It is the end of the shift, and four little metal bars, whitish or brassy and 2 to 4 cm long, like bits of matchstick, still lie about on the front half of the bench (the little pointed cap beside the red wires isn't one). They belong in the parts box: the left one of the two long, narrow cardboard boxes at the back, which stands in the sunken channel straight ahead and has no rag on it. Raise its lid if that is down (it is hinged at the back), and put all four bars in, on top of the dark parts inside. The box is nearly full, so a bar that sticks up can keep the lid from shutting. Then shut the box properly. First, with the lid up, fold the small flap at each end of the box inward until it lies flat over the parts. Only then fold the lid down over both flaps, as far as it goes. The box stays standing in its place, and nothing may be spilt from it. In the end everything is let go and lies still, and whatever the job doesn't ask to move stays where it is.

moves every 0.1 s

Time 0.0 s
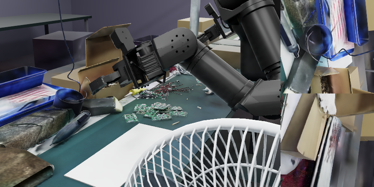C518 R557579648422557524527498596108e661567579 L472582499442557558571501570108e582567433

R500501495497494496500 L503500500495506499500
R501502490495488492500 L506501499490511498500
R501500492496486490500 L506501498487513498500
R501500492495486490500 L507501498487513497500
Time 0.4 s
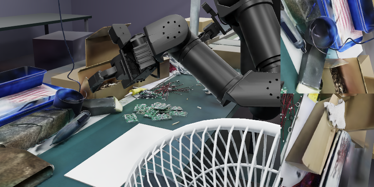C518 R557580643426567506511504599108e662564593 L475582499453566558581508558108e572562425

R500500492495486490500 L508501499487513497500
R501500492495486490500 L508501499488514498500
R501501491495485490500 L509501500488514498500
R501502491495485490500 L510503498487513497500
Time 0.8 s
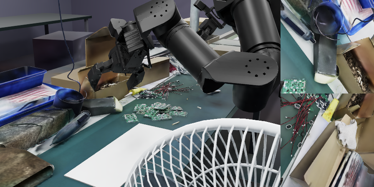C518 R557581638437576485491512599108e662555612 L478583499466578553591514539108e559552415

R501503491494486490500 L511502499487513497500
R501502490494486490500 L512502499487513497500
R501502491494486490500e492466538 L513503499488513497500
R501502491495485490500e490463536 L513502499488514497500
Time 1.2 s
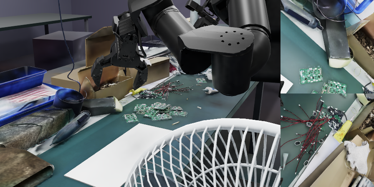C518 R558582633453581466473524593108e658544627 L483583499478587544597515518108e545539410

R502502493495486490500 L515503498487514497500e469462493
R502502491495485490500 L516503499487513497500
R502502491495485490500 L517502498487513498500
R502502491495486490500 L519501499487514498500
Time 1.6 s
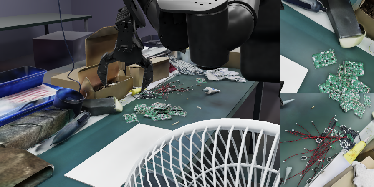C518 R559583628474583450458536583108e652531638 L490584498489595530599513496108e533524410

R501502491494486490500 L523502500487514497500
R501501492494486490500e470478517 L524502500487513497500
R500502493495486490500 L525501500488513499500
R500501494496487491500 L522499500489512500500
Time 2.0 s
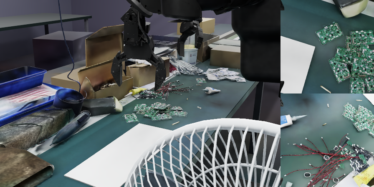C518 R560584624497580440449550570108e641524644 L502585498497599514597506476108e520503415

R497500494497491495500 L513499499492508500500e480448523
R497500497499496498500 L511500500494505500500
Re498490503 L513501501495504499500
Re500488504 L511501501496504500500
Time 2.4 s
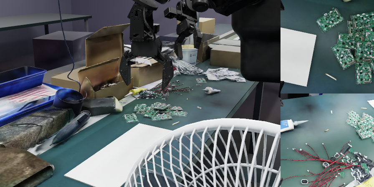C518 R559584622503578438447554565108e636523645 L507585498499600506595503468108e514488423

R501499504 L509501501497503500500
R500499502 L509500500497503499500
L507500500498503500500
L506501501498502500500
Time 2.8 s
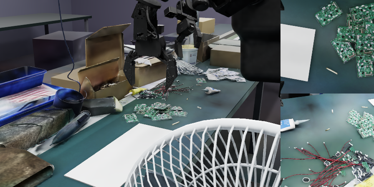C518 R559583623503579439447553566108e636521646 L511585498500600502593501464108e511484427

L507501501498502499500e496488511
Re501492502 L506500501498502500500
Re501491502 L504500500
R501499503
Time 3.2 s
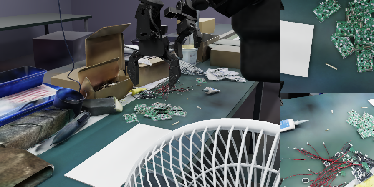C518 R559583623503579439447553566108e636520646 L513586499500600500593500462108e510481431

hold
hold
hold
hold
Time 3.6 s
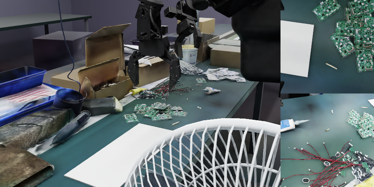C518 R559583623503579439447553566108e636519646 L513586499500600500593500462108e510481431

hold
hold
hold
R499506489505497502460 L508511504500505500460
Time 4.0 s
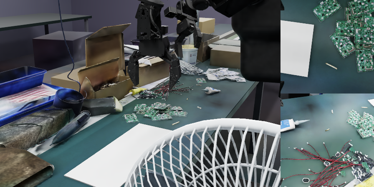C518 R559584623503580440446552567106e636519646 L513586499499600500592501461106e509481432

R498512478509494503460 L516523509500509500460
R500511471508492502460 L520526509499509499460
R499512471509492503460 L521527509499509498460
R498513471510492503460 L520528511500509499460
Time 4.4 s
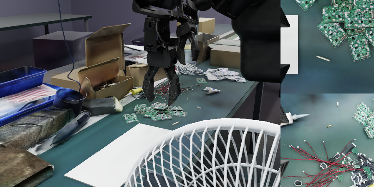C518 R558589614504588452439540568057e634522646 L520596503499600500586501449058e503482443

R499512471508492503464 L519526509500508499464
R498512471508492503476 L521525509500508499476
R499513470510492503489 L521526512500509499489
R499511470509492502500 L522524511499509499500
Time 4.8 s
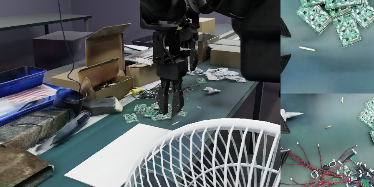C518 R558594604505594466431528567028e628526645 L528607507499600500579501439029e497486455

R498512468509491503500 L512514506499504499500
R497514467511490504500 L504505502
R499510471508491502500
R497507478510493503500e454469503
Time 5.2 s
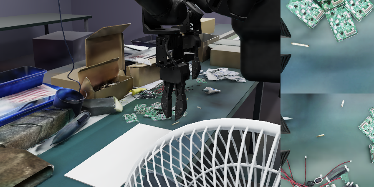C518 R558600592505597477423518561028e616526644 L530609508500600499578499437029e496488460

R494509479512493504500e448472498
R496510476512492503500e447480492
R497506484508494502500e462485493
R497506488506495501500e472494492
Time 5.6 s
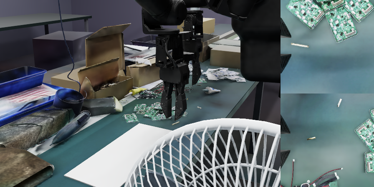C518 R556603586502599489418508557028e602519643 L530609508500600499578499437029e496488460

R498508491506496501500
R500509489505496501500
R501508490503497501500
R501507492502497500500e485489496
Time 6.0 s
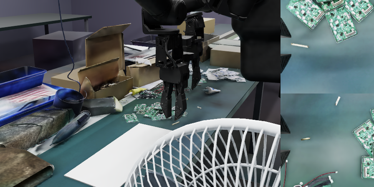C518 R555606582501600495416503554028e595521640 L530609508500600500578499437029e496488460

R501506494502498500500e485484497
R499504497504498501500
R500504496503498500500
R500504494502497500500
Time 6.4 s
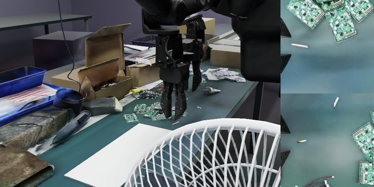C518 R555608580500600499415500552028e590517638 L530609508500600500578499437029e496488460

R500503496e488484497
R501501497e491483499
R500499502
hold
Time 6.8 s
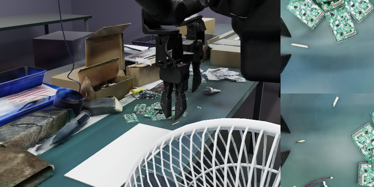C518 R555609580500600500414500551028e588513638 L530609508500600500578499437029e496488460

hold
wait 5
R499501498500500500494 L501500501500500500494
R497502496500500500494 L502501503500500500494
R497502495500500500495e489488495 L503502505501501501495
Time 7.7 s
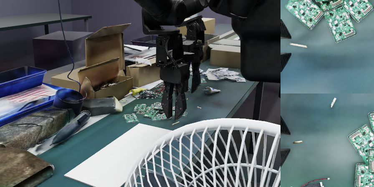C518 R555609578500600499414500550023e587513637 L531609509500600500578500437024e495488461

R497502494e488484495 L503502505
R496502498 L504502504
R497502498 L503501503
R498503498 L502502503
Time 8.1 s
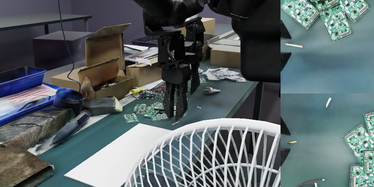C518 R554610576500600500414500550022e583509635 L532610510500600500578500437023e495489464

R498504497e492491495 L502503504
R497505496e490489494 L503504504
R497504498 L503504504
R497504497 L503504503
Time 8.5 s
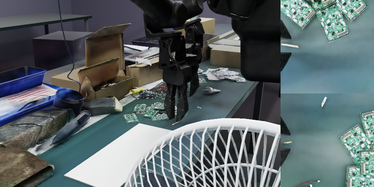C518 R553612575500600500414500550022e581507634 L533612511500600500578500437023e494490466

R498503498 L502503503
R499504499 L501504501
R500506501 L500506501
R500506501e497497498 L500505500
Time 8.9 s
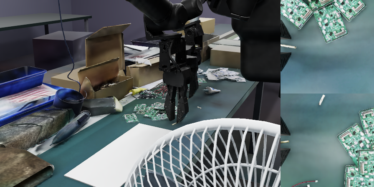C518 R552613574500600500414500550022e580508633 L533613512500600501578500437023e494492467

R501505500e497496498 L500505499
R499505502 L500505499
R499505501 L500505499
R500506500 L501505499
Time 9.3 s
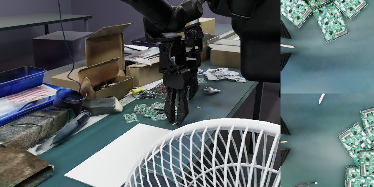C518 R552615574500600500414500550022e579507632 L533615512500600501578500437023e494493468

R501506500 L500506500
R501506501 L500506499
R500500500 L500500500
hold
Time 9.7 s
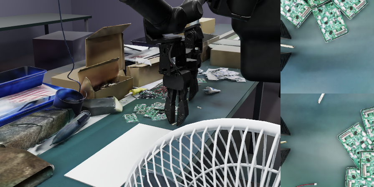C518 R552616574500600500413500550022e579508632 L533616512500600500578500437023e494494468

L500499500
L500499500
L500499500
hold
R500501500
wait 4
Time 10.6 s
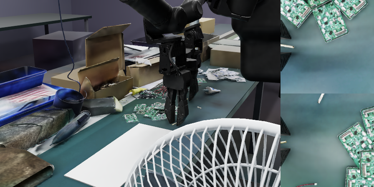C518 R552616574500600500414500550022e579508632 L533615512500600500578500437023e494493469

R500501500500500500478 L500500499500500500477
R500501500500500500478 L500500500500500500477
R500501501500500500485 L500500500500500500485
R500499501
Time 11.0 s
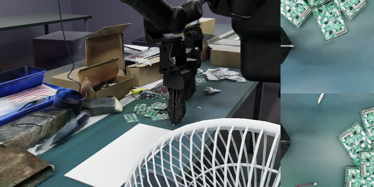C518 R552616574500600500414500550002e579508632 L533615512500600500578500437002e494493468

hold
hold
R500491501 L499492500
R500482501 L499483500
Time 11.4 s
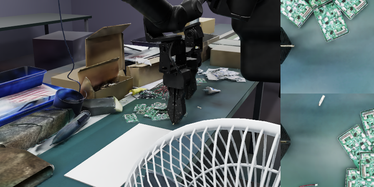C518 R553614574501600499414501550002e579507632 L533613512500600500578500437002e494492468

R494474502 L497474503
R491470503 L494470505
R492480502 L494481505
R496492501 L497494503
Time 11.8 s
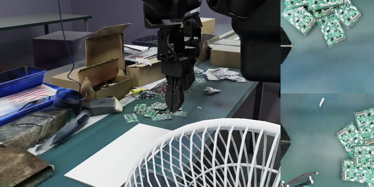C518 R551605574500600499414500550002e579501633 L531605513499600500578501437002e496485465

hold
hold
hold
R489493504500507504499 L490492506503493501499
R477486506500514508499 L479485513506486502499
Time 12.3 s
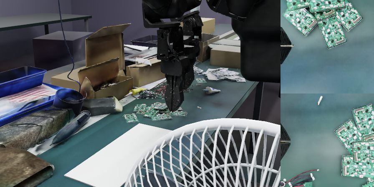C518 R548603575496600500417497556002e580500634 L530603514499600502581502442002e496485462

R468486508499518509499 L469486521509483503499
R467489509499518509499 L467490522509483503499
R467492510499518509499 L467493521508483503499
R468494509499518509499 L466493522508483503499
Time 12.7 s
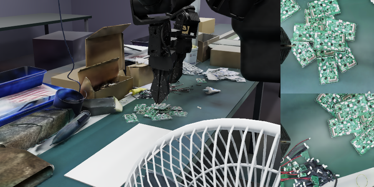C518 R535599578483599501435488575002e582499635 L517599522493599513593511464002e498486454

R481498506500511505499 L479496514505490502499
R482498505500511504499 L479496514505490502499
R474496506499515507499 L474495518507486502499
R481498505499510505499e502509501 L479497513505490502499
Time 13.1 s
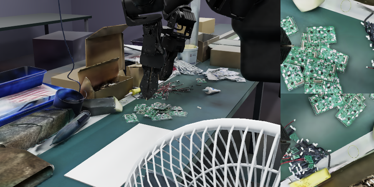C518 R526597581475597505450483585002e583500636 L508598528488597520597516480002e498487451

R482498505499510505499e502511501 L480498512505490501499
R473496506499515507499 L474496517507486501499
R481497504499511505499 L479497512504489502499
R481498504499510505499 L480497512504489502499
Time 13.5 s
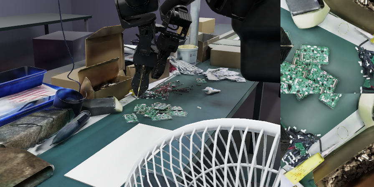C518 R518596583468595508466481592002e583503636 L500596533482596524598519497002e498488450

R474496505499514507499 L475496517507486502499
R481497504499510505499 L480497512505490501499
R481498503499510505499 L480498511504490501499
R473496506499515507499 L473496517507486502499
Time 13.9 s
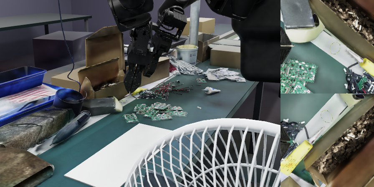C518 R508594586462591514485479597002e582505635 L492595539476593528597521515002e498490450

R482498503499510504499 L480497512505490502499
R481498502499510505499e496514495 L481498511504490501499
R473495505499515507499e494518493 L474496516506486502499
R469496505498518508499 L467495520508483503499
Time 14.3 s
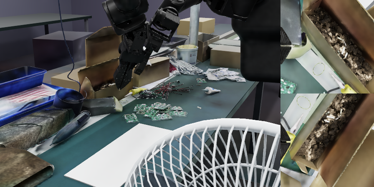C518 R498592588457588521505479598002e580510633 L482593545468590530592521534002e497492451

R468496505499517509499 L469496519508484502499
R481498502500510505499 L481498511505491501499
R482503503499509504499 L481498512504490502499
R474505508499514507499 L474497517506485502499
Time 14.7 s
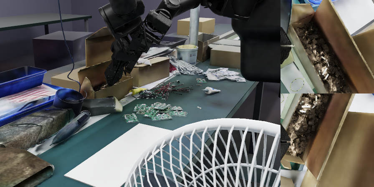C518 R488591591454584529525481595002e576514629 L472591551460586531583520551002e496494454

R482505505499510505499 L481498512505490501499e497509506
R487515504 L484502508503493501499
R483522509 L482505510504492501499
R483526511 L481505512504491501499
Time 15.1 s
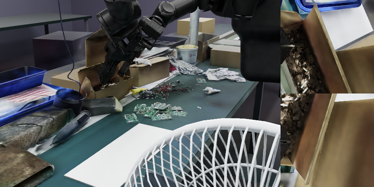C518 R482596594452583530531483594002e574517626 L466591556455584532577518561002e495497457

R490518506 L488504506502494501499
R497508502 L491508506
R499502500 L490512506
L491514506
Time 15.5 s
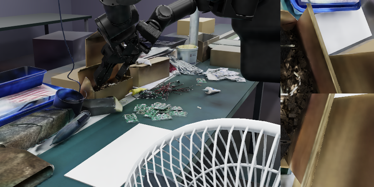C518 R480600595453583531531483593002e573518624 L461595559453583531574517565002e494499461

L492512504
L494510502
L495508502
L495507502
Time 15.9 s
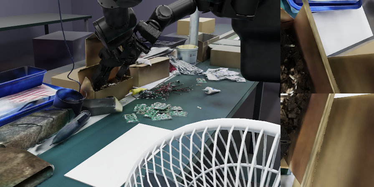C518 R480600595453583531531483594002e573518624 L459598560453583531574517565002e494501464

L496507502
L495507501
L496507502
L497505501
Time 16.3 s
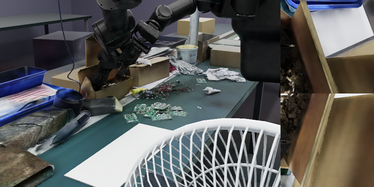C518 R480600595453583531531483594002e573518624 L458600561453583531574518565002e493502465

L499502500
hold
hold
hold
R513485494500500500526 L512485492500500500526
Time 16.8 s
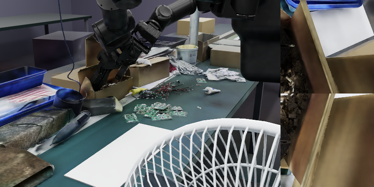C518 R481599595453583531531482593004e573518624 L458600560453583530574518565004e493502464

R526470488500500500526 L525469485500500500526
R531475494498500499521 L535474489499500498521
R531489504497501497508 L538488496499500496508
R531497510497502495500 L536497497498501495500
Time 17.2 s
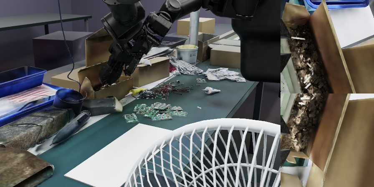C518 R493593593457585529531484594026e579516631 L471593555456585528574516566026e494498458

R531499510496501496500 L533499498498500495500
R532501513496501496500 L534500499498500495500
R534504515497501495500 L538503499497500495500
R521502509498501497500 L525503499498500497500
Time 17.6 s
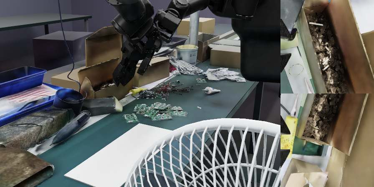C518 R505594598462589526531486594026e588515637 L484594554462589524574514566026e494498459

R521502508498501497500 L525503500499500497500
R529503510497501496500 L531503498498499496500
R535504514496502495500 L540505498497501494500
R522502509497501497500 L525502499498501496500
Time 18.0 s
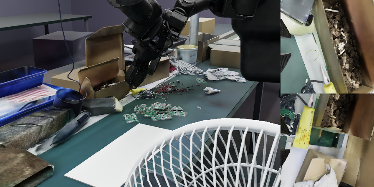C518 R516595601467592522531488594026e596514642 L496595553467592521575512566026e494500461

R521502508498501497500 L524502499498500497500
R528503510497501496500 L531503498498499496500
R535504514497501495500 L540505498497500494500
R522502509498501497500 L524503499498500497500
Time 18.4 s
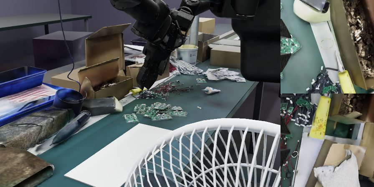C518 R526596605473594519532490594026e605513645 L507596552472594517574510566026e493501465

R522502508498501497500 L524502500499501497500
R529503510497501496500 L531503498498500496500
R535504514496502495500 L540505497497500494500
R522502509498501497500 L526503498498500496500
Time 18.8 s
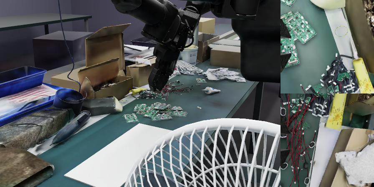C518 R537598608478596515532492594026e614512648 L519598551477596514574508566026e493503469

R521502509498501497500 L524503498498500497500
R528503510497501496500 L531503498498499496500
R535504515497502495500 L540504497497500494500
R522502509498501497500 L525503498498501496500e500497515
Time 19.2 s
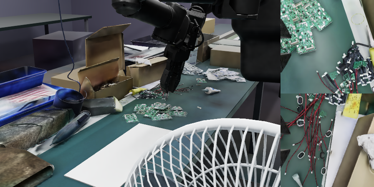C518 R546599612483598512533494594026e622510649 L529599550482598511574506567026e493506473

R521502509498501497500 L524502499498500497500e500495517
R528502510497501496500 L529503497497499496500
R535503514496502495500 L539505496497500495500
R521502509498502497500 L525503498498500497500
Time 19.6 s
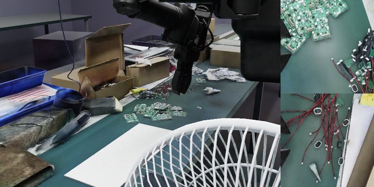C518 R557601615488599508533496594026e631509649 L540600549487599507573505568026e493507480

R521502509498502497500 L526503497498501496500e502499518
R528504509497501496500 L530504498498500495500e503499522
R532505513497502496500 L533504496497500495500
R521503509498501497500 L523503497498500497500
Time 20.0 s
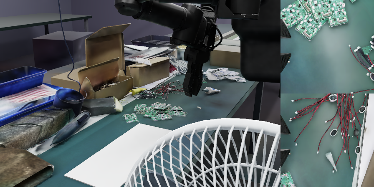C518 R568602619494600504534498594026e639507648 L552602547494600504574502568026e495508488

R516506506499501498500 L519506498499500497500
R514508505498501498500 L516509499499500497500e504501515
R515509505498501497500 L515510498498500497500e504500516
R511507505 L509508499
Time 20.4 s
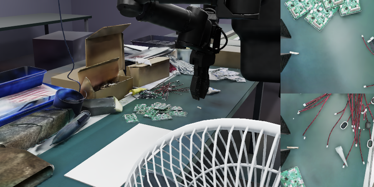C518 R573605621497600502535499594026e643507648 L559605547497600502574501568026e496510493

R509506503499501498500 L508506499
R508505503 L508506498499500499500
R507504503 L506505498
R507504503 L506504499499500498500
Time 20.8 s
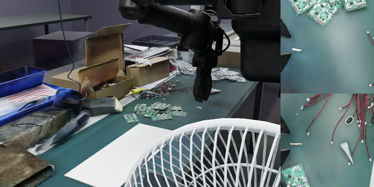C518 R576607622498600501535499594026e644507647 L561607546498600501574501568026e497512496

R506504502499501499500 L506504499
R506504501 L506504500
R505502502 L504503500499499499500
R503501501 L502502499
